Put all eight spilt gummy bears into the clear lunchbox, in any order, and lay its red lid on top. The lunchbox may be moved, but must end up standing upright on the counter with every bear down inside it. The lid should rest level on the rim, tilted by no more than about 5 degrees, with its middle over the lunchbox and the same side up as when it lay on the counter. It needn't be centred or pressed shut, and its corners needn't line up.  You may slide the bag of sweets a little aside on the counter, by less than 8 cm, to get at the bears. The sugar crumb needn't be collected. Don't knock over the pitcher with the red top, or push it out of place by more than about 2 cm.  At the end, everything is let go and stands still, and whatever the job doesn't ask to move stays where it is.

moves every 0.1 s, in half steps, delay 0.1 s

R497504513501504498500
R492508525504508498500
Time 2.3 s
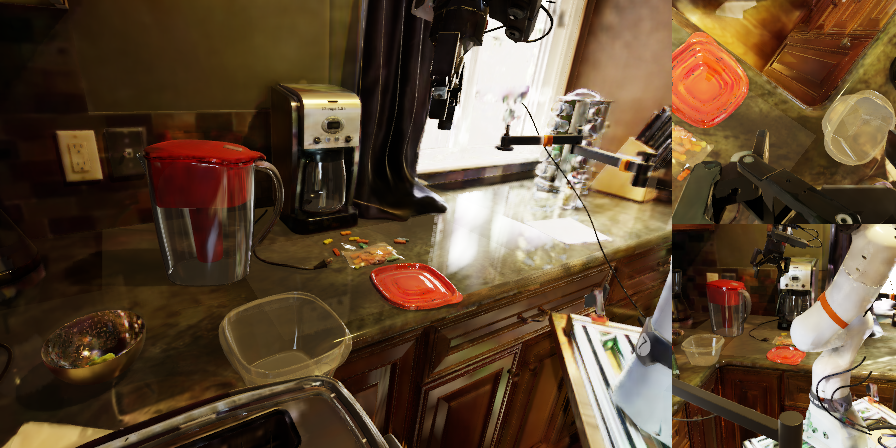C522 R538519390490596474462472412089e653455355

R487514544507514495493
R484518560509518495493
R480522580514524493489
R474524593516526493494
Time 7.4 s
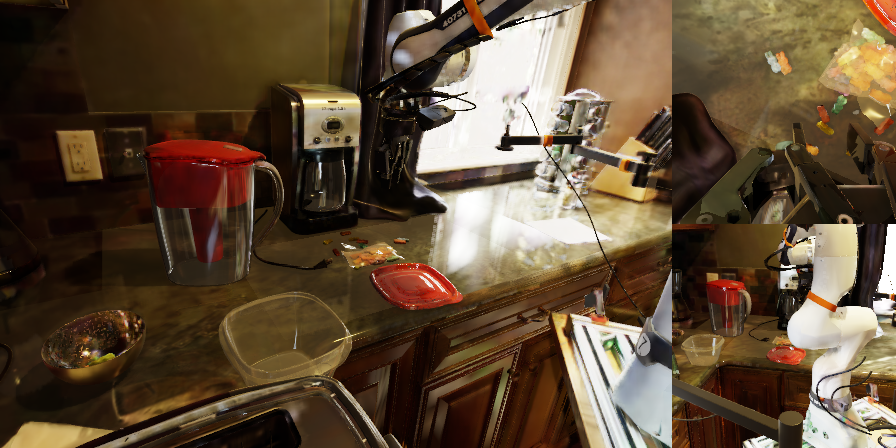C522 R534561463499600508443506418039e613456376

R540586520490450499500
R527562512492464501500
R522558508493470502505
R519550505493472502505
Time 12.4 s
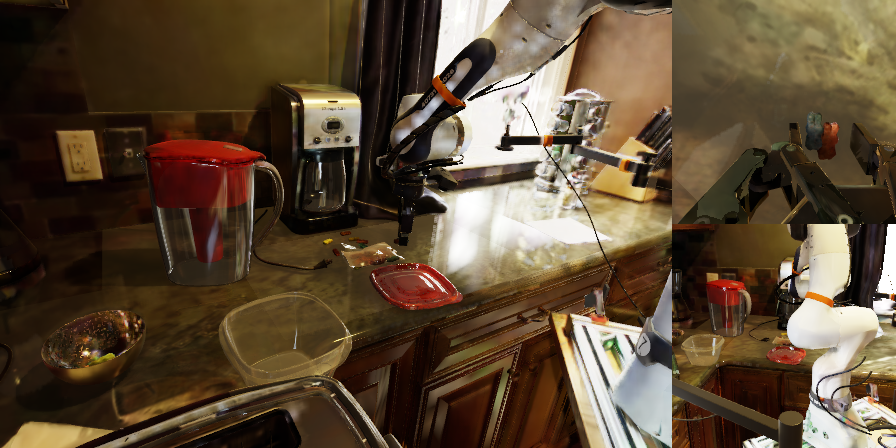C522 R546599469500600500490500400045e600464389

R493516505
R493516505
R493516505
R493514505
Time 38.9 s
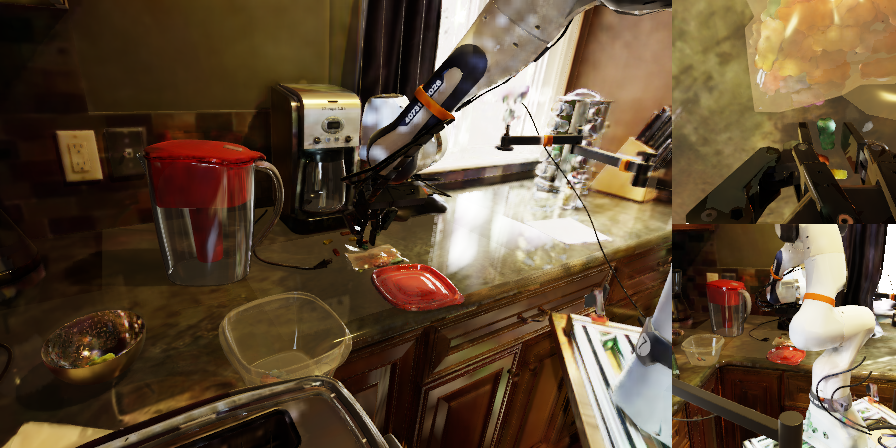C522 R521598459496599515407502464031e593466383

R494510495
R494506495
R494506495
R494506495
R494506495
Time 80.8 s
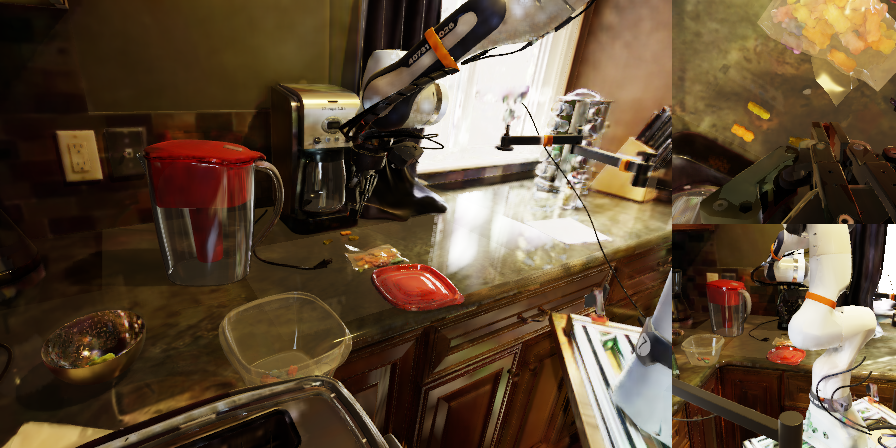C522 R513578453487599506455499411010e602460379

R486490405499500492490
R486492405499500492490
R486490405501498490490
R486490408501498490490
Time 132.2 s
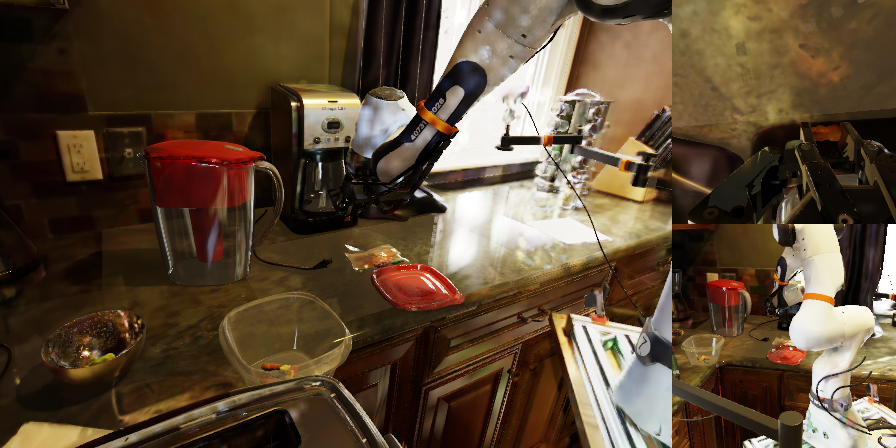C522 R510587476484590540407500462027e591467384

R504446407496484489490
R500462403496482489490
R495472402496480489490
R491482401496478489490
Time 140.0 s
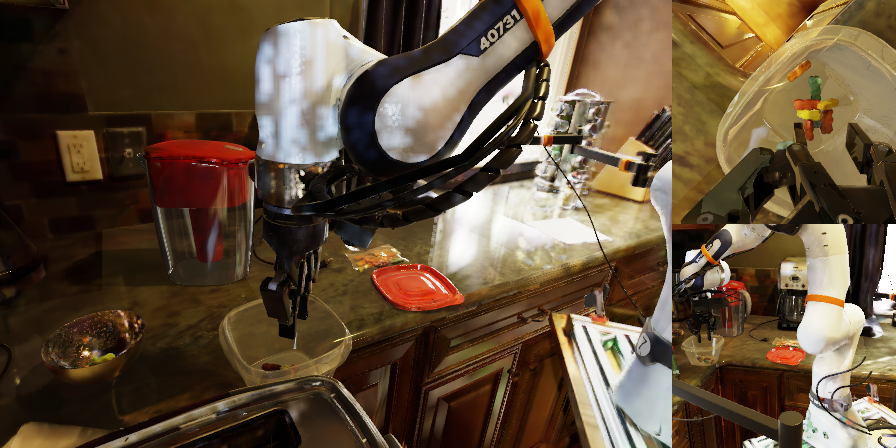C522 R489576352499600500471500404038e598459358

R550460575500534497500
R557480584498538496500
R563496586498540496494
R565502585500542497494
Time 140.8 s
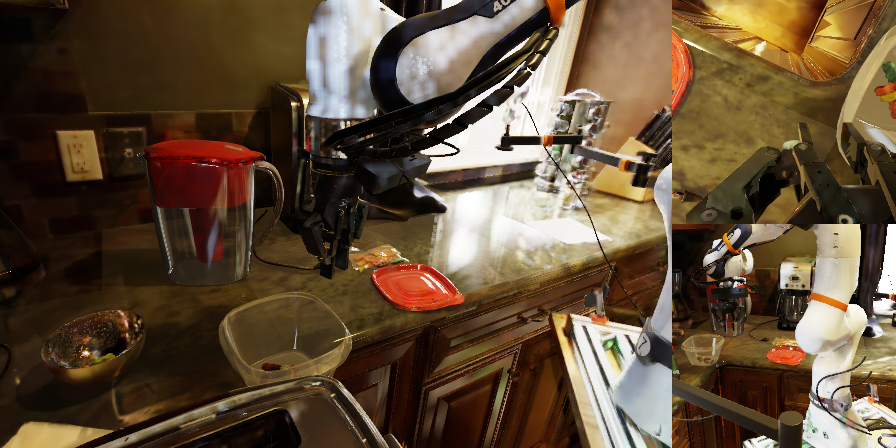C522 R503569375501600500437501422031e611454362

R555516584500540503500
R553518583500540503500
R552522582500540503500
R550524583502540504500
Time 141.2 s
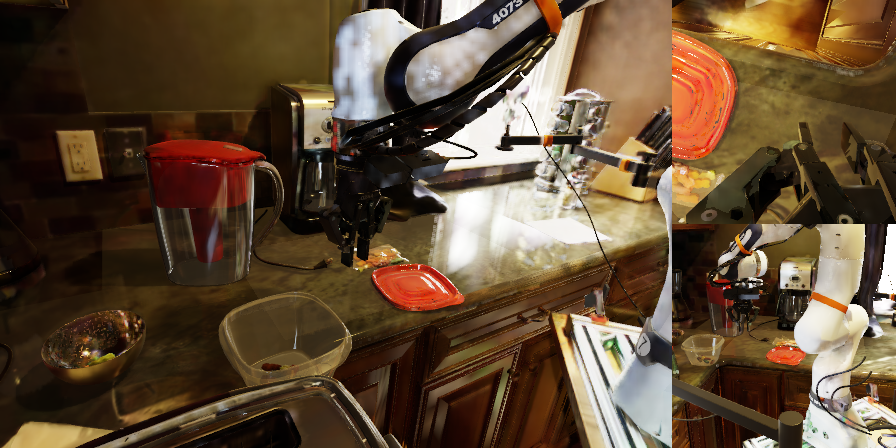C522 R511571388502600499422501437031e615453364

R549528582503540503500
R550530581503540503500
R534522557503528503500
R529526550503522503500
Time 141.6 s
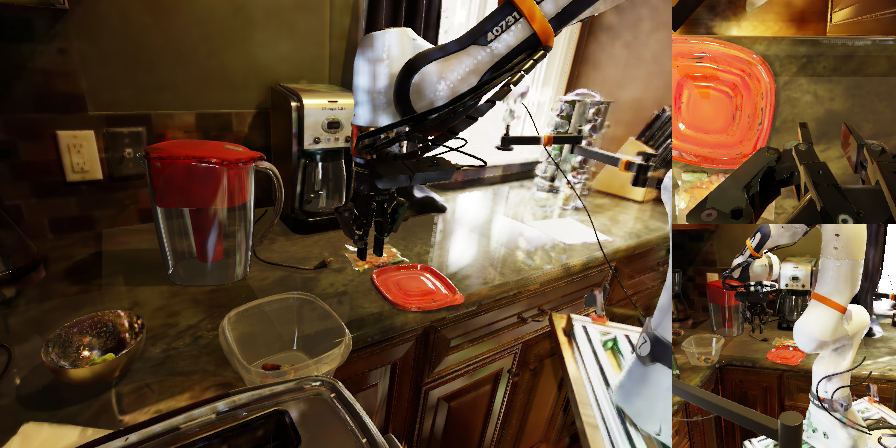C522 R518575399501600499411500455031e617453365

R525530545503520503500
R523532545503520503500
R516528537503514503500
R510530529504510501500
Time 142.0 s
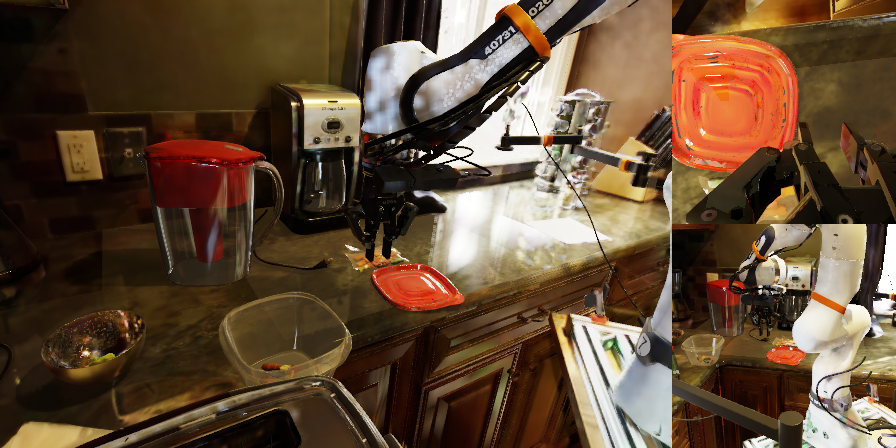C522 R522579405500600499407500464031e618453366

R503532521503506500500
R500536518
R499536520
R499534520503504500500
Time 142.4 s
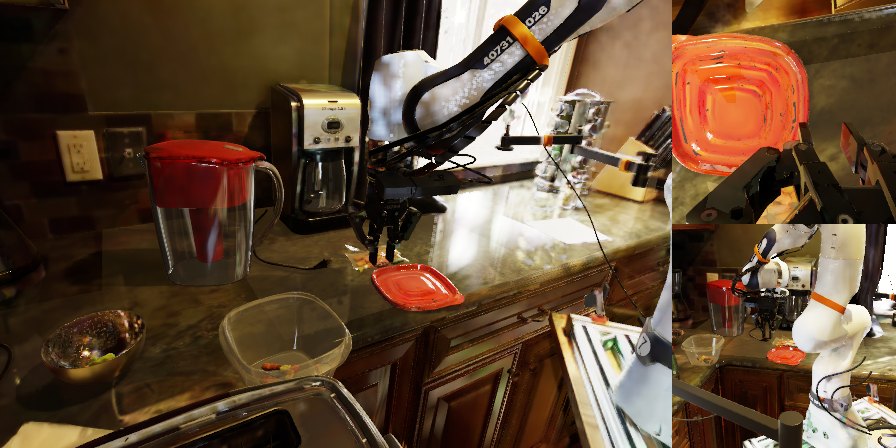C522 R524581406500600499405500467031e617453367

R499532520
R497530519
R499528517502504501500
R497524516
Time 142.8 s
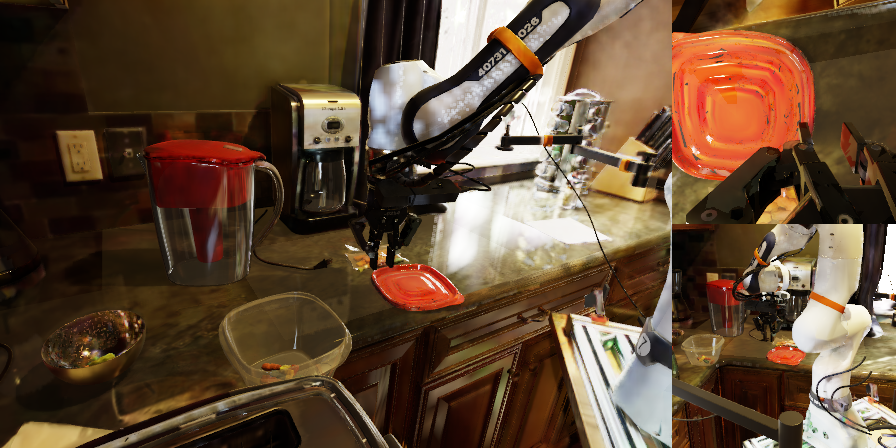C522 R524585407501600499405501469031e615454367

R497518513
R495514512
R495510512
R495510512
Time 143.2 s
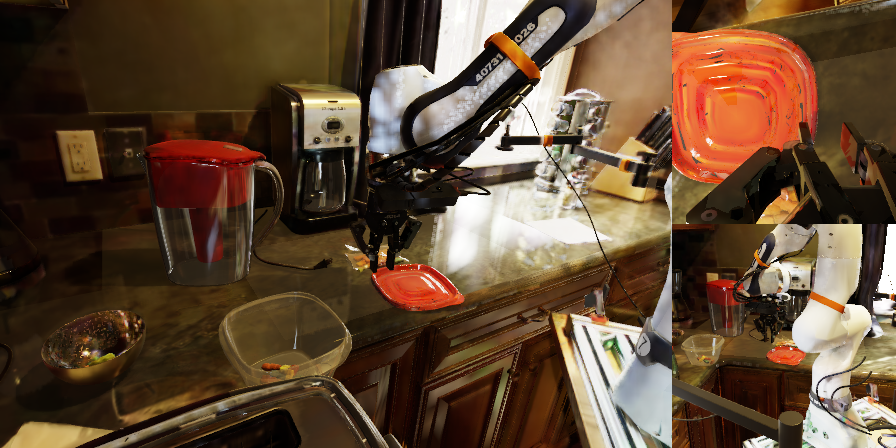C522 R525586408501600499405500470031e614454368

R495510512
R497510510
R498508506
R496504502
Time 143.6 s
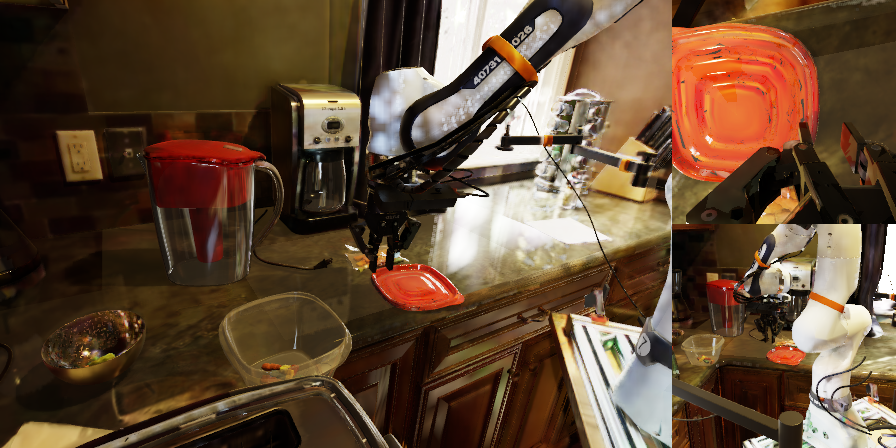C522 R525587409500600500404500471031e613454368

hold
R496498499
R496496499
R496496499
R497496500
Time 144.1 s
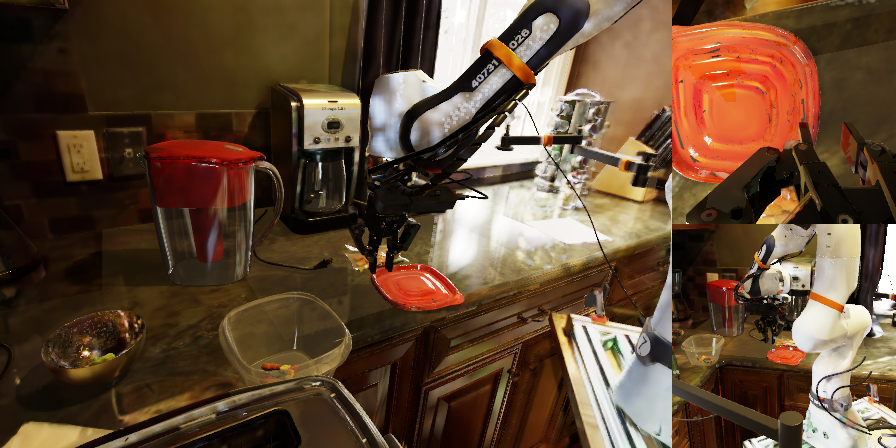C522 R524588410500600500404500471031e613454368

hold
hold
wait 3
R502512494500496500500
R506522489
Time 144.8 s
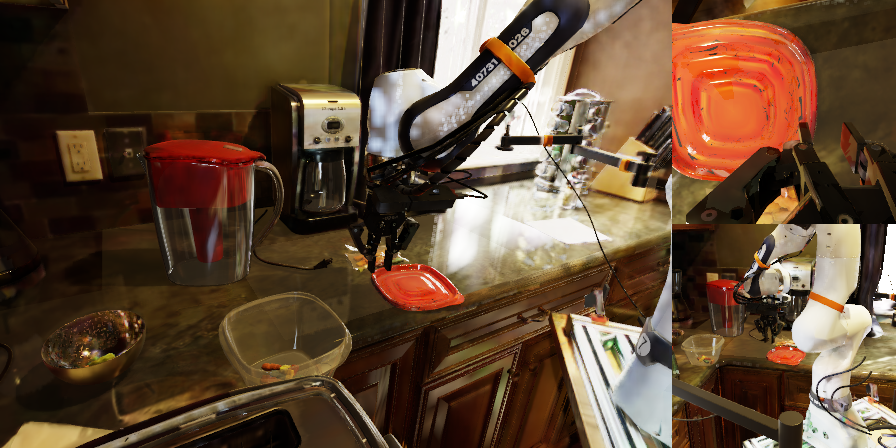C522 R524588410500600500405500470031e612455368

R505536488
R505544491
R504544493
R504536495
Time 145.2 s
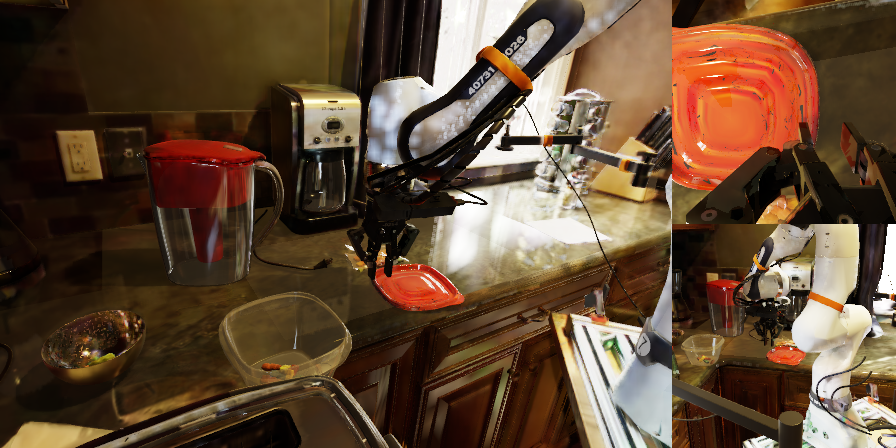C522 R524591408501600500405500469031e610455368

R503530497
R501524498
R501524498
R503522497
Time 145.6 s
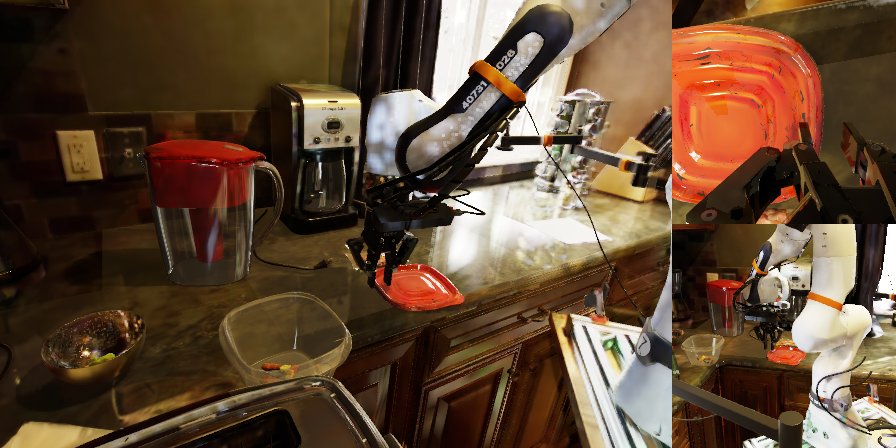C522 R524595408501600500405501469031e607456369

R503522497
R503520497
R503516497
R503510497
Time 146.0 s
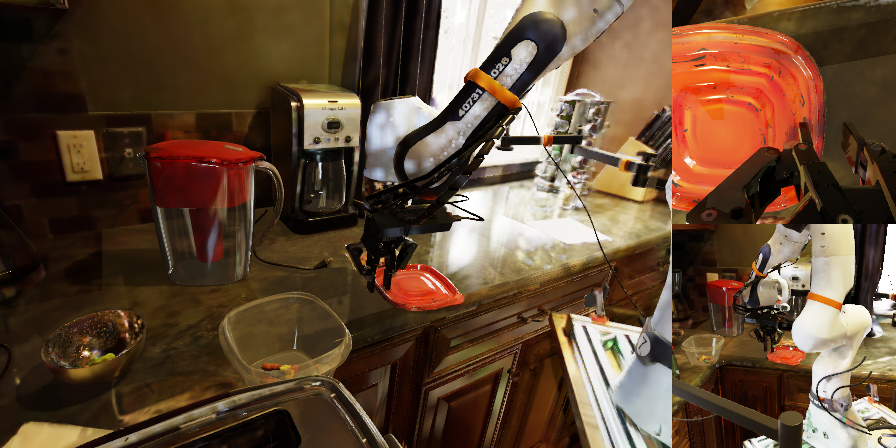C522 R524598408501600500405501469031e605457370

R503506497
R503504497
R503504497
R503504497
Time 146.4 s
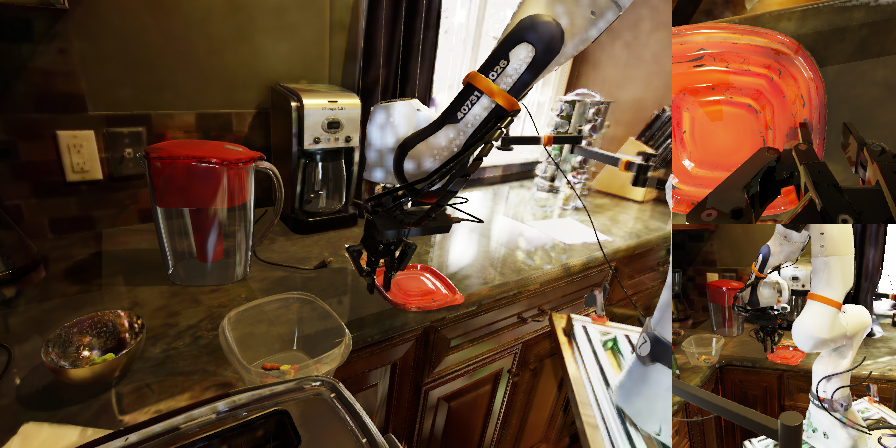C522 R524598408501600500405501469031e605457370

R503504497
R503502497
hold
R503500497
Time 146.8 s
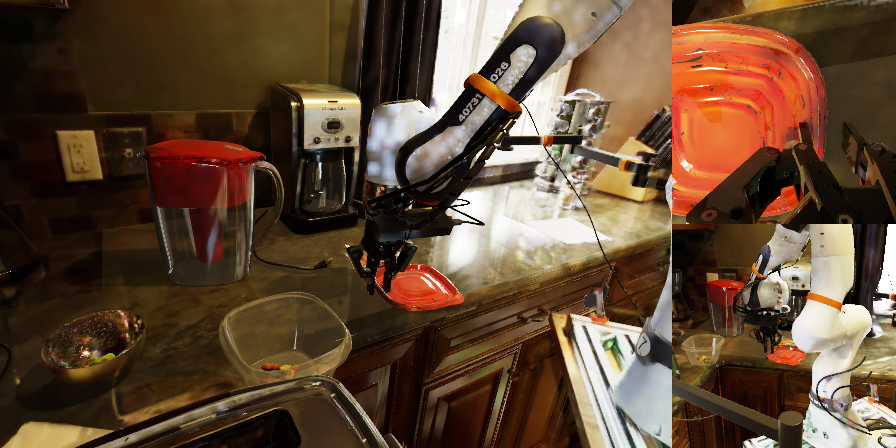C522 R524599408500600500405500469031e605457370

R503500497
R503500497
R503500497
R503500497500498500470
R503500497498498499470
R503500497498498499473
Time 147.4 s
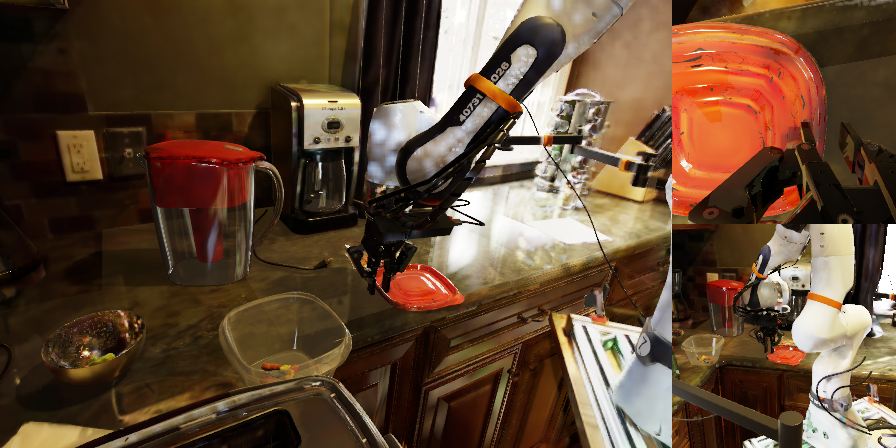C522 R524599408500600500405500468022e605457370

R501500498500500500484
R501498498501500498490
R501498498501500498491
R500498500501500498491
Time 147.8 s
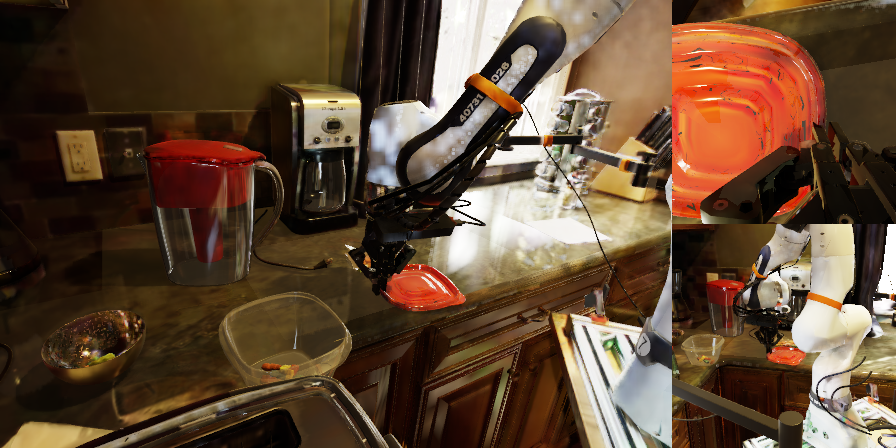C522 R524599408500600500405500468010e605457370

hold
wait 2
R503498503
R503498503
R503498503
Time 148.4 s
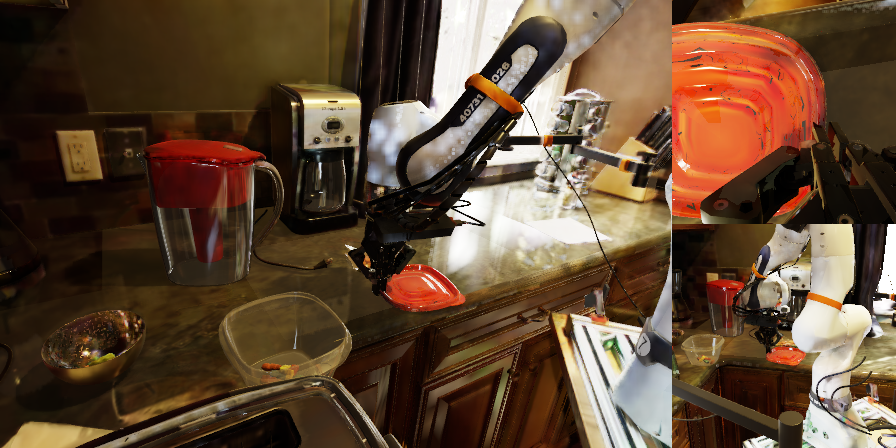C522 R524599408500600500405500468009e605457370

R503498503
R503498503
hold
hold
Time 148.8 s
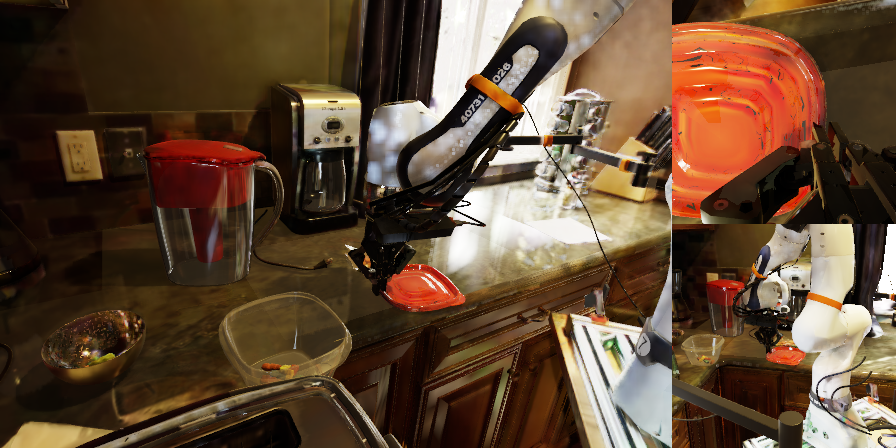C522 R524599408500600501405500468009e605457370

hold
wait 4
R497484500
R497470500
R494442498
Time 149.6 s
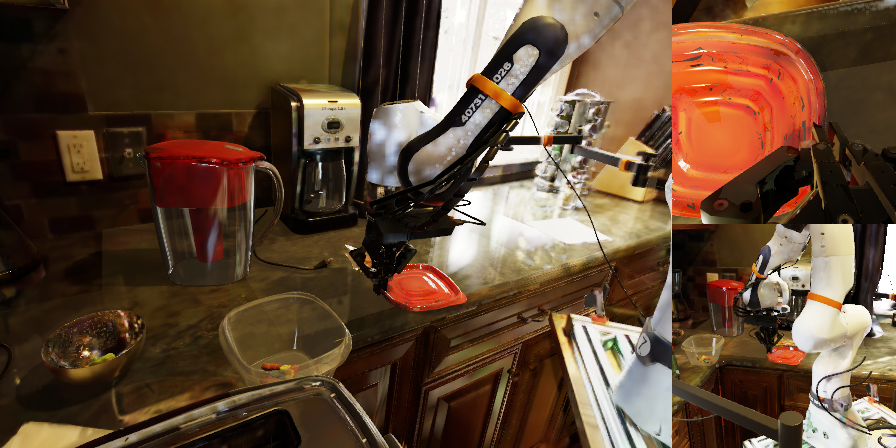C522 R525599408501600500405501468009e606457369

R490418497
R476406488
R464404481499498502491
R446420468499496502491
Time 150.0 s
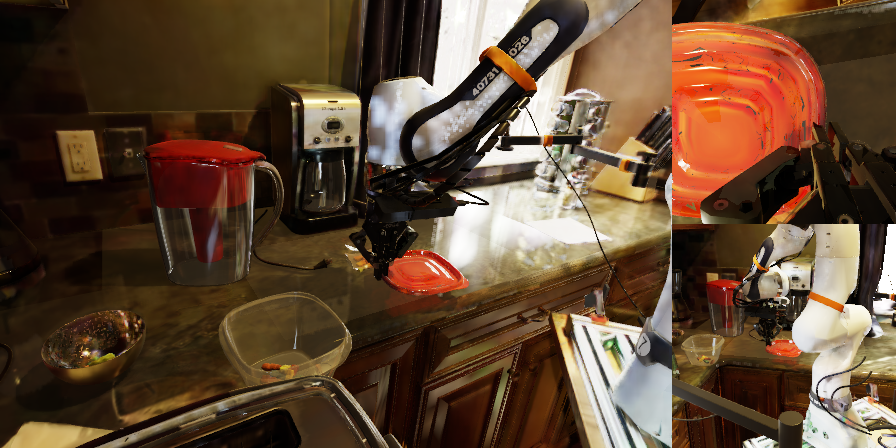C522 R524588407501600500405501468009e612455368

R431438458499494502491
R419460451500492500491
R411476444500492500491
R405486445500492500491
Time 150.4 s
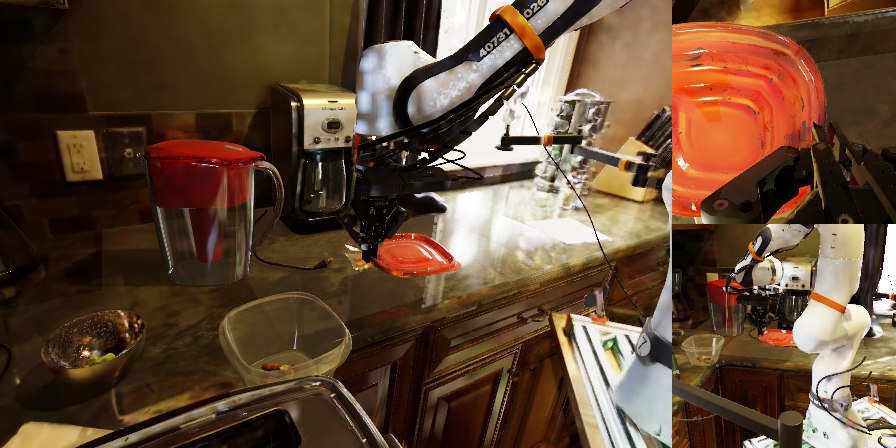C522 R516578401499600500406500465009e615454366

R400492445500494497491
R399496447500494497491
R396496447498494496491
R394496446497492497491
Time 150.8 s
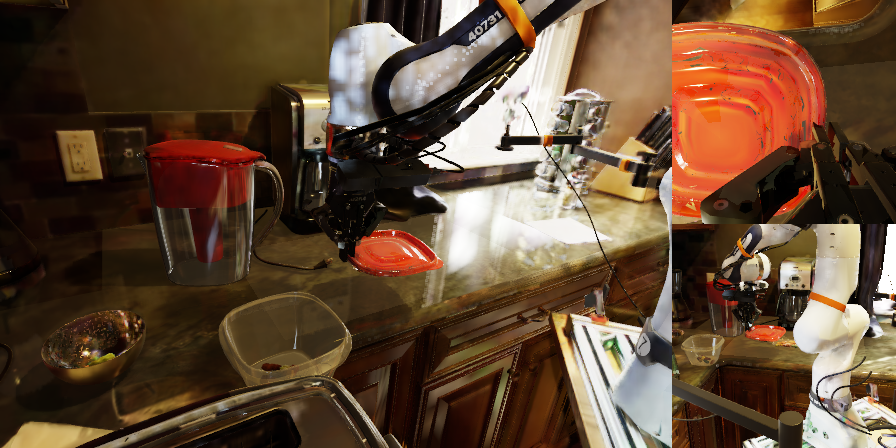C522 R507574394499600501408500461009e611455365

R395496444497492497491
R396496440497492497491
R398498436496492499491
R399498431496492499491
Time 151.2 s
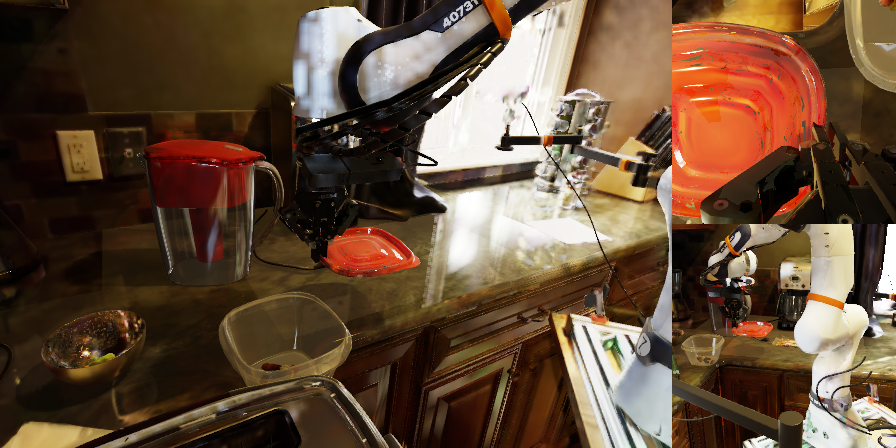C522 R494570386500600502410500457009e603457364

R400500430496492499491
R402500424496492499491
R405502421497492497491
R411504416497492497491
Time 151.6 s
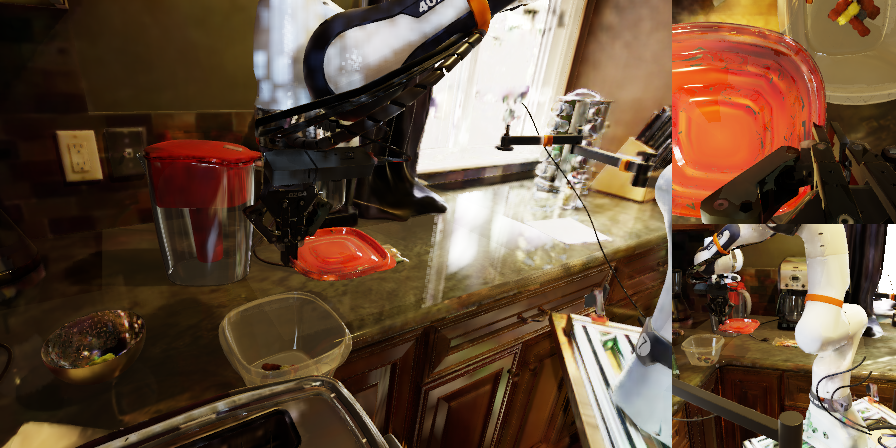C522 R483567376499600502412500453009e596460363

R417506413497492497491
R429508407497490497491
R437510404497490497491
R454514399497490497491
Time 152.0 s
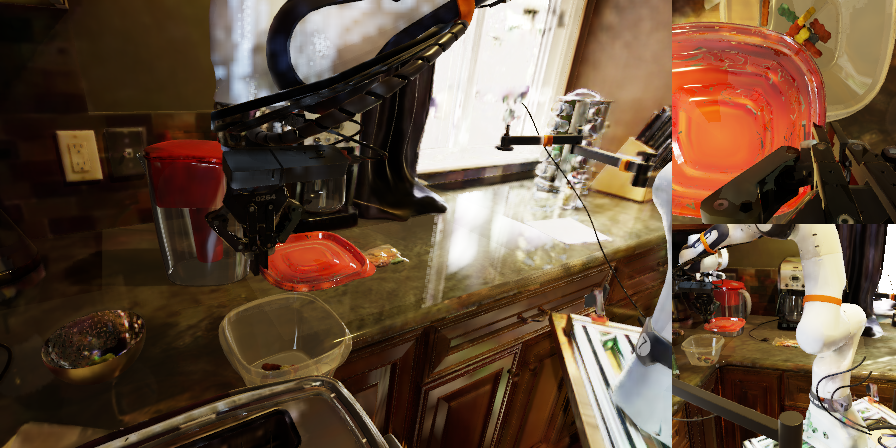C522 R475565366499600501414500450009e590463361

R465518398497490497491
R476520426498492499491
R481526432498494499491
R483530439498494499491
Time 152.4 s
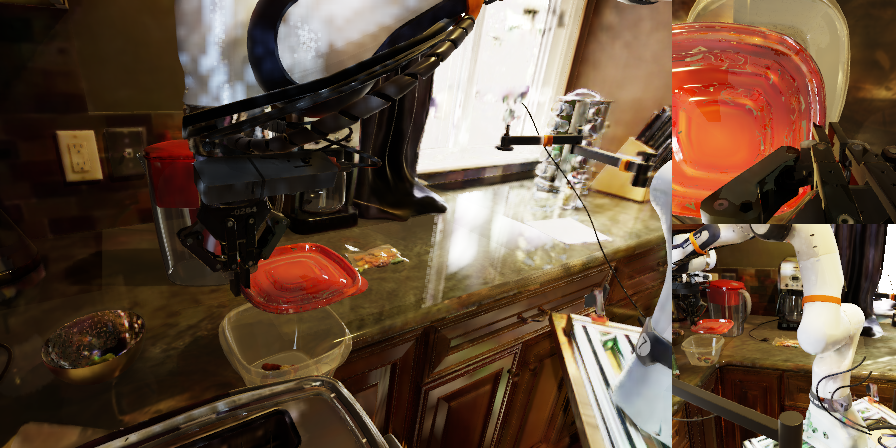C522 R472565351500600501416500445009e587464357

R483534439498494499491
R481532451
R481538461
R479542472
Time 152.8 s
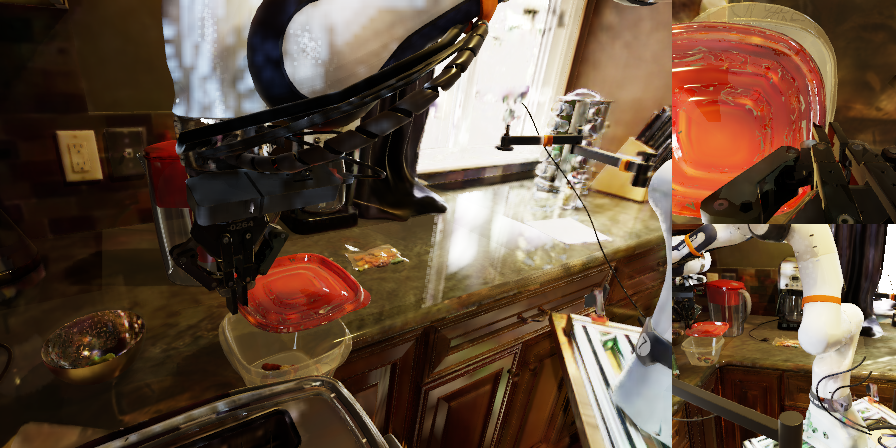C522 R472566345501600502418502443009e587465356

R478544476
R477544478
R475544477
R476542475495498503491
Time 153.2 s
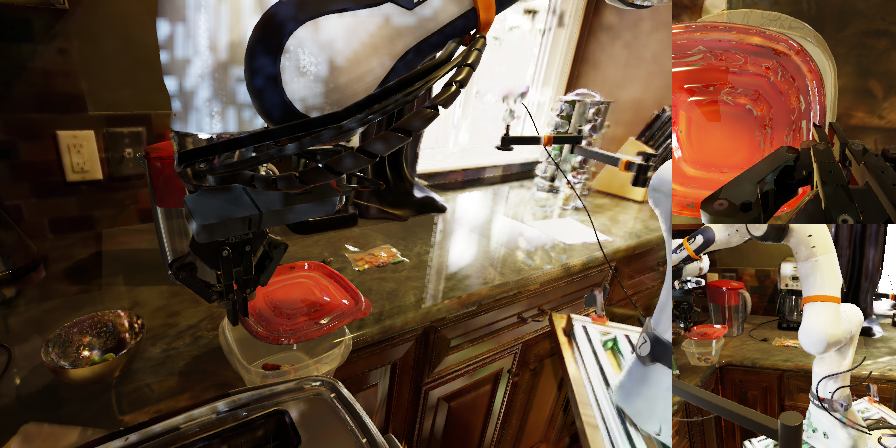C522 R472570343502600502418503443009e585466355

R478542474495498503491
R479540475495498503491
R479534478496498505491
R481530479496498505491
